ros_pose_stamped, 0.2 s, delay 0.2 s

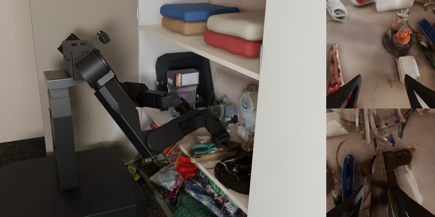R 572 -279 51, 58 -5 -81, -24 -97 -11, 47. L 535 -56 73, 62 -21 -75, -31 -95 1, 70. Camera -297 -1645 802, 36 87 -34, 93 -38 0
right_pose: {position: {x: 0.5719, y: -0.2794, z: 0.0506}, orientation: {x: -0.944, y: 0.130, z: -0.304, w: 0.016}}
right_gripper: {position: 0.0474}
left_pose: {position: {x: 0.5348, y: -0.0556, z: 0.0730}, orientation: {x: 0.924, y: -0.148, z: 0.347, w: 0.059}}
left_gripper: {position: 0.0698}

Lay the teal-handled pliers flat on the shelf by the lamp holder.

right_pose: {position: {x: 0.5723, y: -0.2791, z: 0.0505}, orientation: {x: -0.944, y: 0.131, z: -0.303, w: 0.018}}
right_gripper: {position: 0.0483}
left_pose: {position: {x: 0.5233, y: -0.0924, z: 0.0669}, orientation: {x: 0.905, y: -0.159, z: 0.389, w: 0.074}}
left_gripper: {position: 0.0701}
